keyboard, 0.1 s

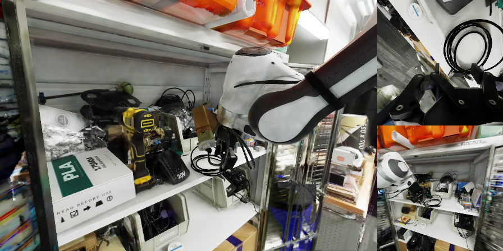R 106 228 548, -6 88 46, -11 -47 88, 62. Camera 286, 1 21 98, 100 -3 0

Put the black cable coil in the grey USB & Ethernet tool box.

> f10 w4 q2 x1
